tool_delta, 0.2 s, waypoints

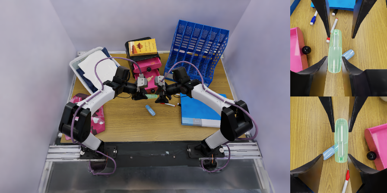R 63 802 438, -87 49 -1, -2 -1 100, 45. L 6 796 449, 91 42 2, 3 -1 -100, 26. Camera 953, 0 87 48, 100 0 0

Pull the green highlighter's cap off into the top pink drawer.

R507513513497499502501 L500500500500500500474
